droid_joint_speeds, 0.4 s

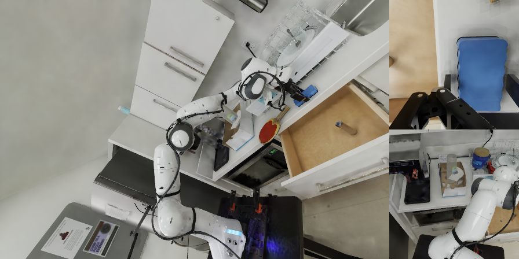R joints -20 59 -13 -72 18 133 35, 666 -364 15, 7 2 -100, 96 27 7, 70. Camera -15 -772 544, 50 85 -15, 30 -34 -89

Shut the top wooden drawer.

[0.01, -0.08, -0.01, -0.05, -0.01, -0.03, 0.00, 0.20]
